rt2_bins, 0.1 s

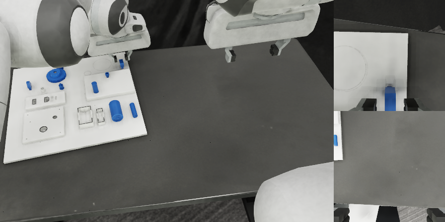R 334 -242 320, 1 -2 -100, 2 -100 2, 78. L 711 23 48, 0 0 -100, 11 -99 0, 28. Camera -122 5 700, 66 -11 -75, -17 -99 0

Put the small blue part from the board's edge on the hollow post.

0 128 128 128 128 128 128 0 128 128 126 128 128 128 161
